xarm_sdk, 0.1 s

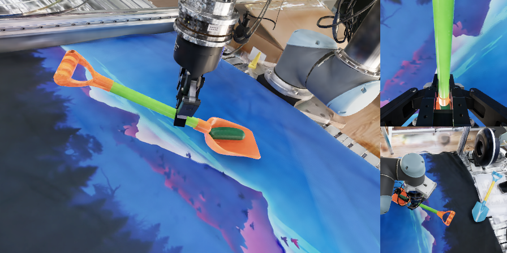R 461 9 80, -4 3 -100, -66 -75 0, 19. Camera 837 286 430, -66 -44 -62, -70 66 27
arm.set_servo_cartesian([460.8, 8.7, 80.0, 179.9, 2.9, -41.2])
arm.set_gripper_position(186)

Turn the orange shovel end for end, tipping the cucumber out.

arm.set_servo_cartesian([462.4, 40.3, 79.7, 179.9, 1.0, -61.4])
arm.set_gripper_position(0)
